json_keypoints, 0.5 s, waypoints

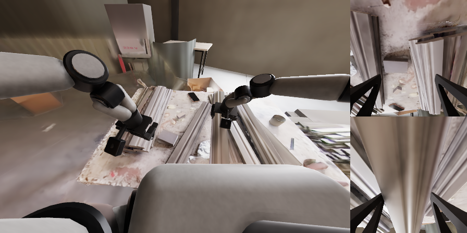R 441 -188 109, 19 -5 -98, 29 96 0, 75. L 286 192 183, 14 -5 -99, 35 94 1, 89. Base. Camera 64 61 510, 70 0 -72, 1 -100 0
{"right": {"points": [418.6, -181.4, 226.9, 427.2, -233.0, 109.0, 454.5, -142.5, 109.3]}, "left": {"points": [268.6, 197.1, 301.8, 304.6, 242.6, 183.6, 266.7, 140.6, 182.8]}, "base": [0.0, 0.0, 0.000]}

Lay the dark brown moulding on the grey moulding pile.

{"right": {"points": [410.0, -71.6, 212.1, 413.5, -117.4, 94.2, 449.6, -45.7, 94.8]}, "left": {"points": [268.4, 196.9, 301.8, 304.8, 243.1, 183.7, 266.7, 140.1, 182.7]}, "base": [-0.1, 0.1, 0.000]}
